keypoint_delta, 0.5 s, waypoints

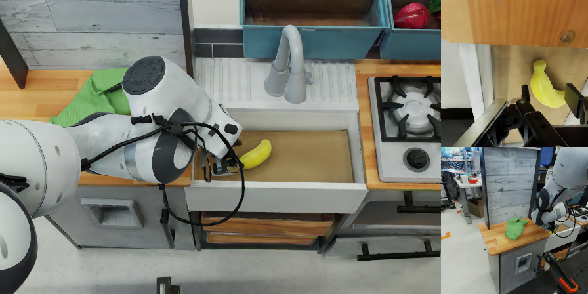R 30 958 417, 41 91 3, -8 0 100, 42. Camera 922, 0 91 41, 100 0 0

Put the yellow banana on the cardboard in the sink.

R461392474505499460498498540
